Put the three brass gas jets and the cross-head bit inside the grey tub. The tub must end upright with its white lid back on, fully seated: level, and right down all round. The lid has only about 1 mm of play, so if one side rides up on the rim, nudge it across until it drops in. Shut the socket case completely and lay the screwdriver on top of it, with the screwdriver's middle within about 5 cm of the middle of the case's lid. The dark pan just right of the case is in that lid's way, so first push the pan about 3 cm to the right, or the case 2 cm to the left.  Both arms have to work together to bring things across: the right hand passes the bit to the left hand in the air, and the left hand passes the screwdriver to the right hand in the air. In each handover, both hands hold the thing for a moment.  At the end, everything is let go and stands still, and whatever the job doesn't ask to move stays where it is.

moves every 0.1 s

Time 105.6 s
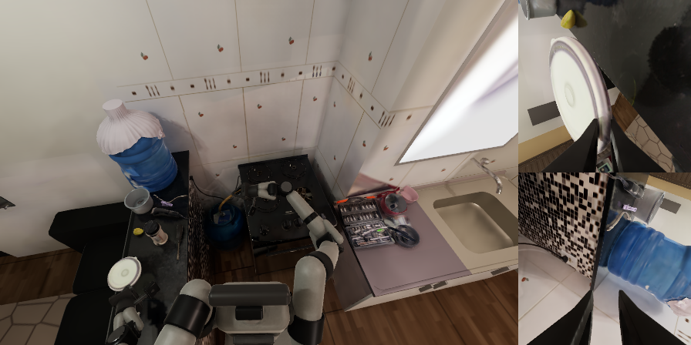C551 R461719399412545517452416474021e559706331 L366727303455556569530583453010e429646218

L490483534501505500491
L492489531501505500491
L488487530502505501491e479509505
L485487531501504501491e477508508
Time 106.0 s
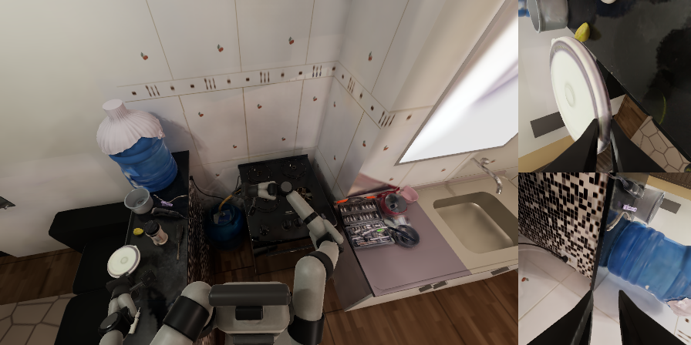C551 R461719399412545517452416474021e559706331 L361723314460557572529582451010e422647221

L487485532502504502491
L489486533501505502491
L486487532500505501491
L487485530501504501491
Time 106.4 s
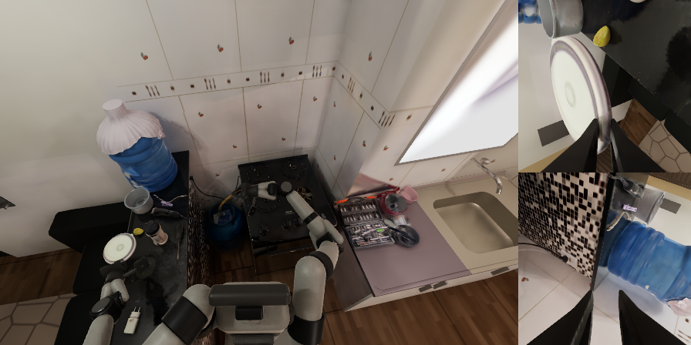C551 R461719399412545517452416474021e559706331 L355719325462556573526583450010e413647226

L491487532502505501491
L489487534501505500491
L490484532501505501491
L493485533502506501491
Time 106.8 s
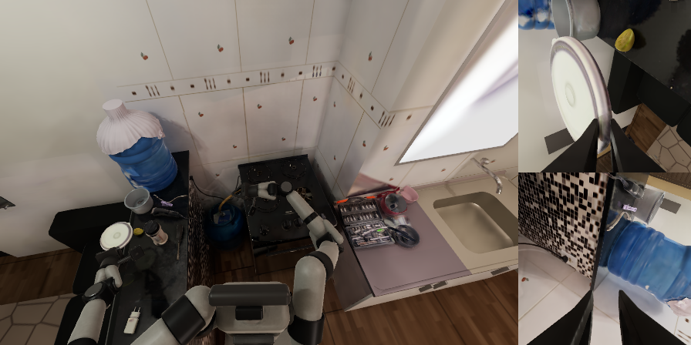C551 R461719399412545517452416474021e559706331 L349715335465556575523583449010e406646234

L491488533501506500491
L490486531501505501491
L493487533501505500491
L492491534500505499491
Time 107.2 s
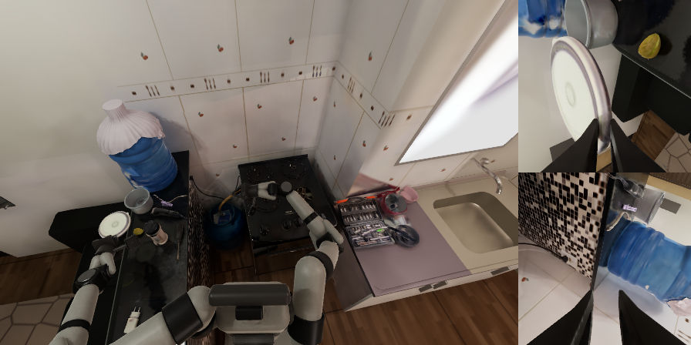C551 R461719399412545517452416474021e559706331 L343711346469556577521583448010e400646243

L493490531501505501491
L497492534501506501491
L497495536500506500491
L497493534501505500491
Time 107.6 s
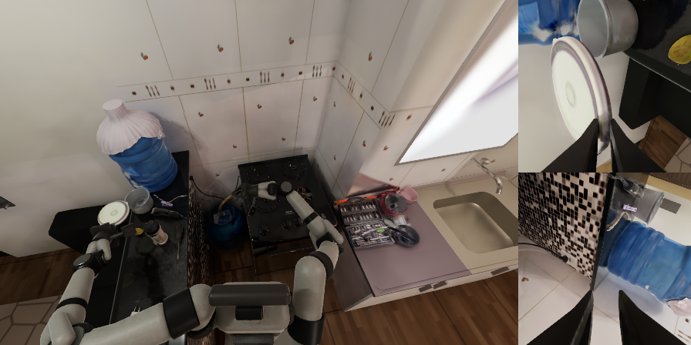C551 R461719399412545517452416474021e559706331 L339708357472555578518583447010e395645253

L501497535501506499491
L501502536500506500491
L501500534500505501491
L507502536501506499491
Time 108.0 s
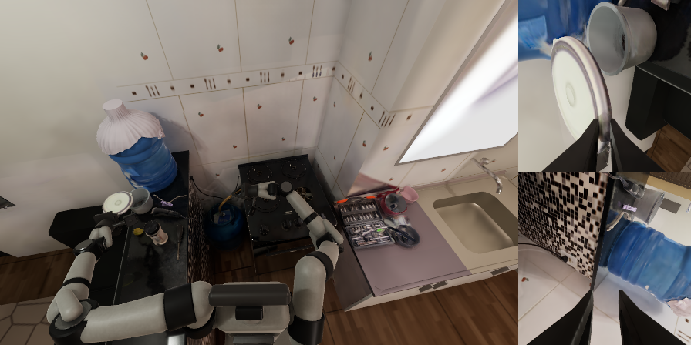C551 R461719399412545517452416474021e559706331 L338709371477556580514583446010e391646266

L505503535501505499491
L505504532501504500491
L507502521501504500491
L506501517501503500491
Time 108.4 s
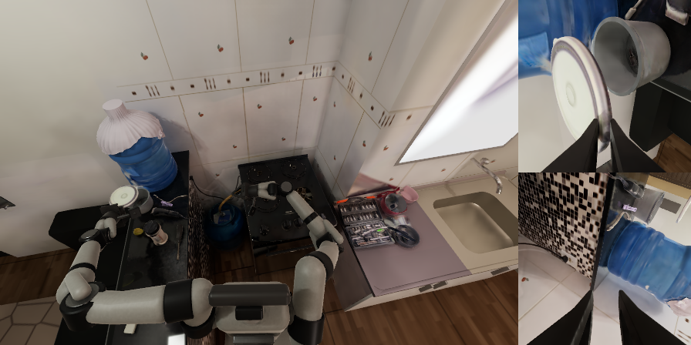C551 R461719399412545517452416474021e559706331 L338711380481556580513583445010e390648275

L503499517501503500491
L504498519501503500491
L507500517501503500491
L506500513
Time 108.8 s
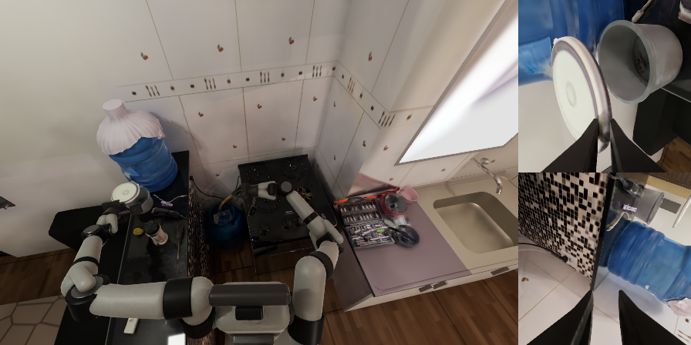C551 R461719399412545517452416474021e559706331 L338712385482556581512583445010e389650280

L504499511
L504497511501502500491
L505498511
L505499511
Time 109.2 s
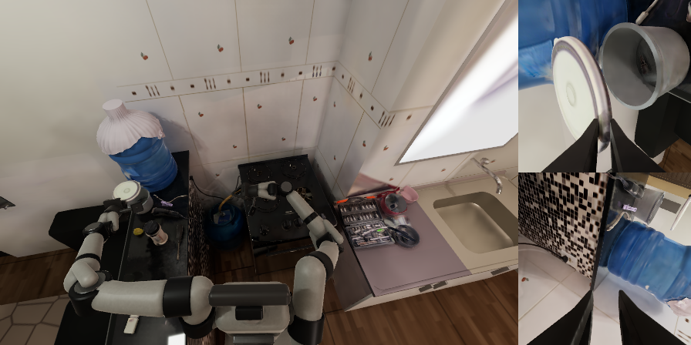C551 R461719399412545517452416474021e559706331 L338712388482555581511583446009e389650282

L504499509500502500491
L504498506
L504497504
L504497503
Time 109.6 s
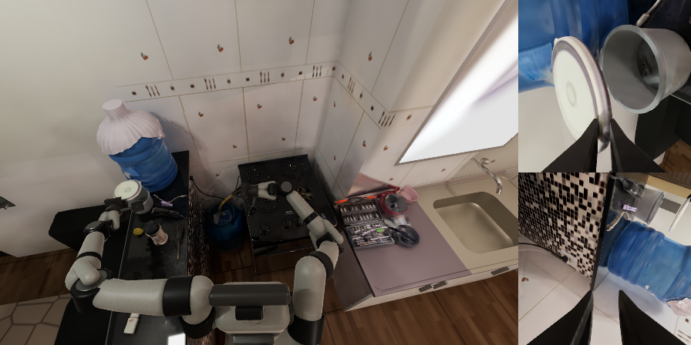C551 R461719399412545517452416474021e559706331 L338712389483556581511583445009e389651283

L504497503
L504497503
L503497503
L503498502
L502499502
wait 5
L501512498495501499491
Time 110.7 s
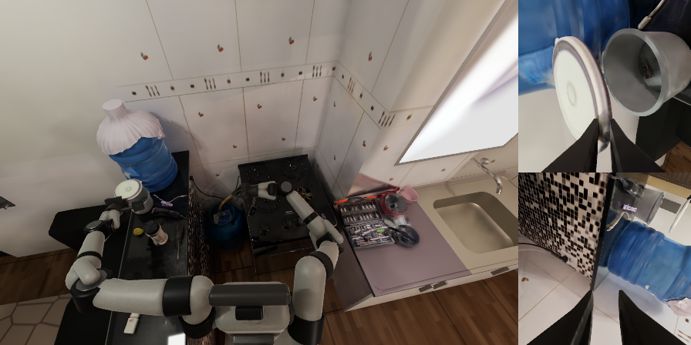C551 R461719399412545517452416474021e559706331 L339712390484556581511583445009e389651284

L502523496491501498491
L501529495489500498491
L501532495488499498491
L500521500493499499491
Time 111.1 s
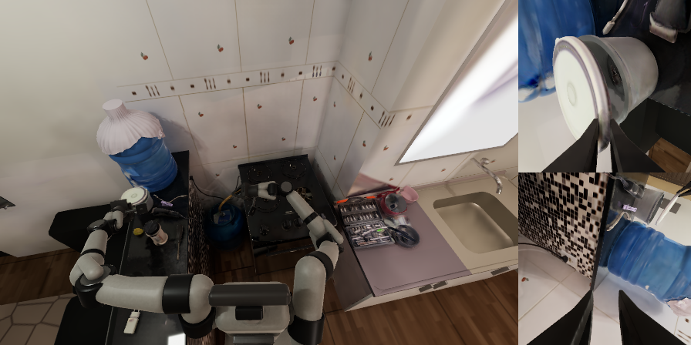C551 R461719399412545517452416474021e559706331 L341723389487568572512574433009e389653287

L498511504
L496506505
L495507504
L496508505
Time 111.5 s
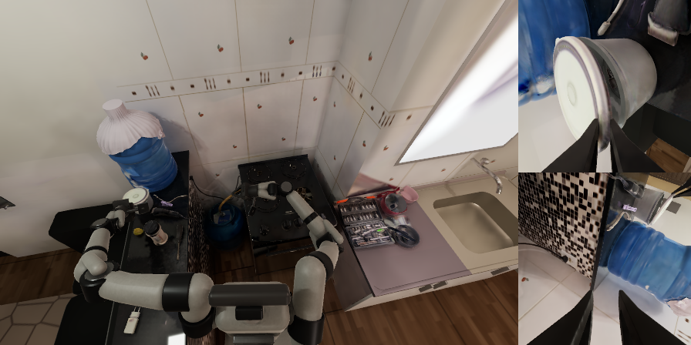C551 R461719399412545517452416474021e559706331 L340725391487569571513573433009e389655290

L497508506
L497505506495500499514
L498502505490500498508
L498500505487500498516
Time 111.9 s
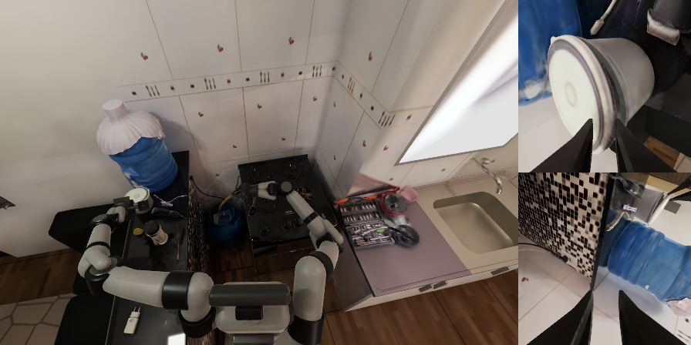C551 R461719399412545517452416474021e559706331 L339728393488576564515565426019e389657294

L500500505487500498510
L501498501493500499506
L502499496
L500500491
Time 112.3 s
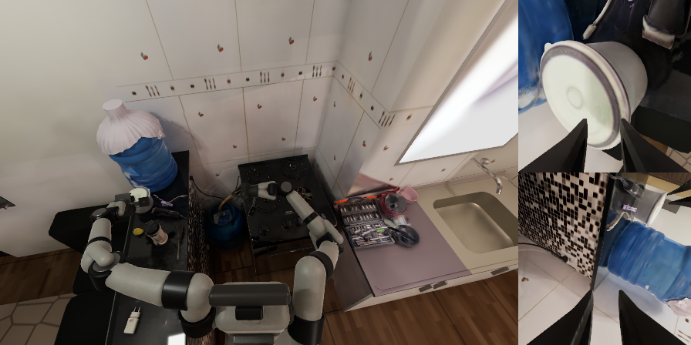C551 R461719399412545517452416474021e559706331 L340727393490581557515558420026e390656296

L498501488
L496491489
L496482492
L497483494508498501500
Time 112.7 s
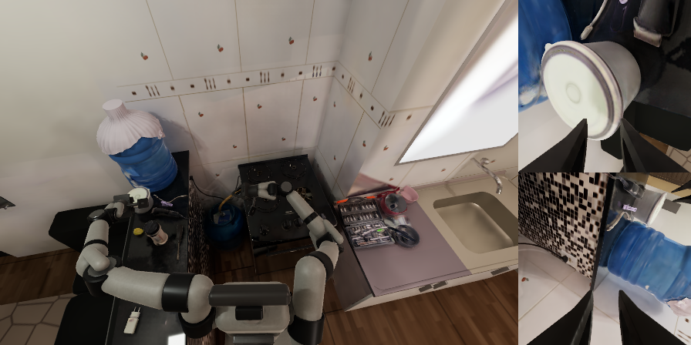C551 R461719399412545517452416474021e559706331 L341723391490580559513560421026e389654292

L497490494515498503500
L496496491517498503500
L495496491517498503500
L493498492510498502500
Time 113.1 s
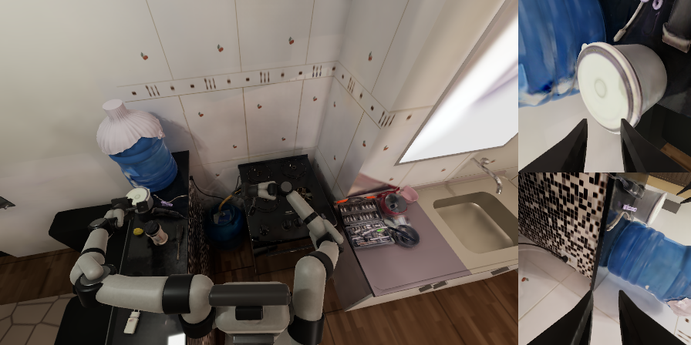C551 R461719399412545517452416474021e559706331 L342719391488564576511576437026e389653287

L494504493
L496503496
L496503496
L496502496
L496502496
L496502496
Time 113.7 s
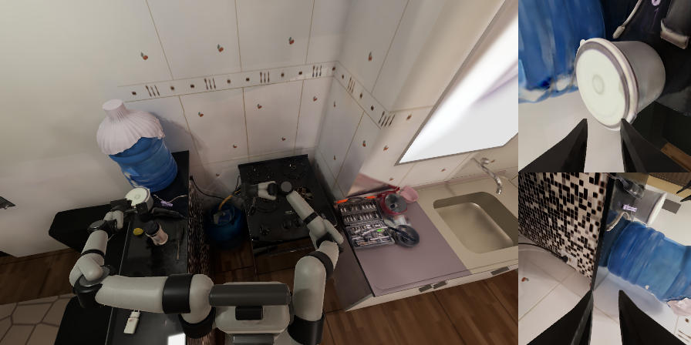C551 R461719399412545517452416474021e559706331 L341720389487563576512578438026e389653286

L497502498
L499501499
hold
hold
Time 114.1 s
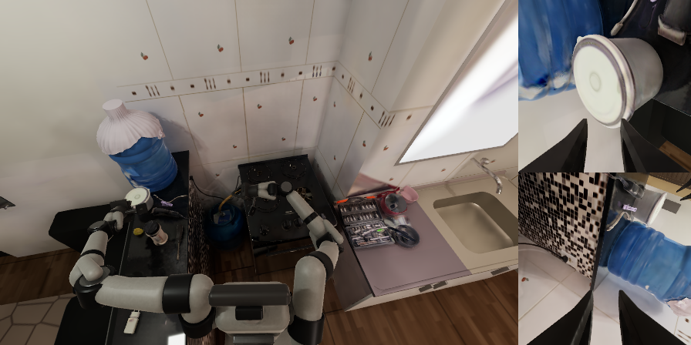C551 R461719399412545517452416474021e560706330 L341720389487563576512577438026e389653286

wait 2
R504504504499502499500e501499499
R518516513496508496500e508498496
R540533526492516493500e518495491
R567552536488525488500e526491485
R591566538485531484500e532488481
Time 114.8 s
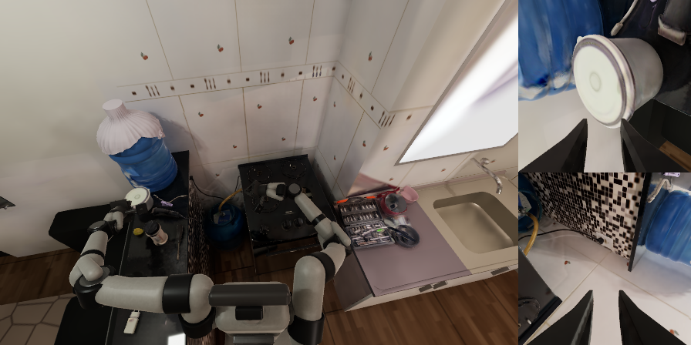C551 R479731411424557533439421497021e566703327 L341720389487563576512577438026e389653286

R615572534483536482500e535485477
R639574523481541480500e536481473
R657570507479543479500e535477470
R600541498487526487500e520485482
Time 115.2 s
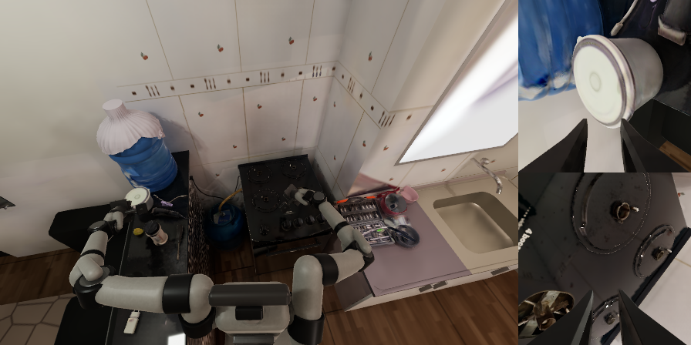C551 R533757420466582547435444551021e580696317 L341720389487563576512577438026e389653286

R603533487488526487500e518483481
R627534472484535484500e520478477
R602524476488526486500e515482482
R604514467490525487500e514481481
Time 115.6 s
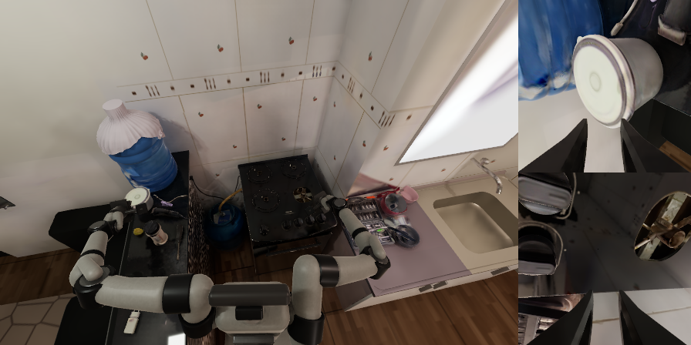C551 R574767413498591540451464579021e586689310 L341720389487563576512577438026e389653286

R602510455488529488500e513480480
R615507444486532485500e513477478
R595500449490525487500e509481482
R551499467494514493500e505488489
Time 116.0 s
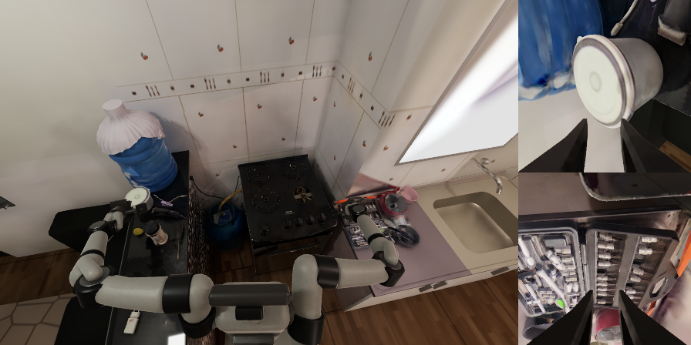C551 R613767394526594522481482597021e591681303 L341720389487563576512577438026e389653286

R517502485497506498500e502496496
R502504494
R501503497
R500503497
R500503497
R501503497
R500503497
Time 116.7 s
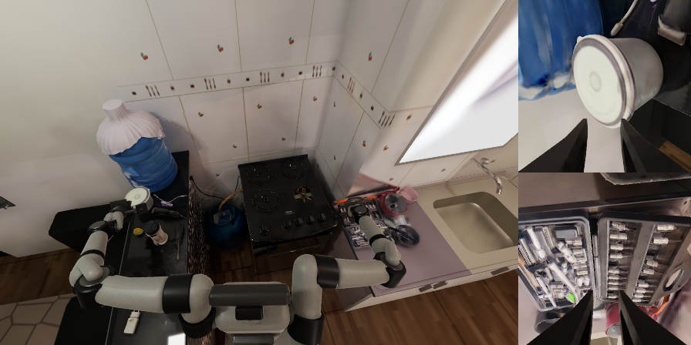C551 R615768392528594520484484597021e591680302 L341720389487563576512577438026e389653286

R500502498
hold
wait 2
R500506500500500500495
R499512500500500500495
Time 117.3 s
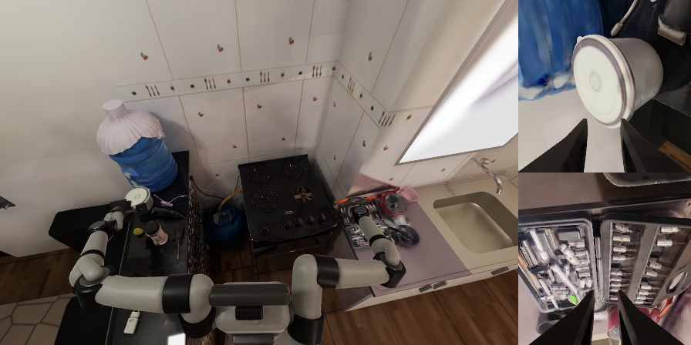C551 R615770391527594519485485598018e591681302 L341720389487563576512577438026e389653286

R499516501
R499515503
R499510503
R500509504501499500495
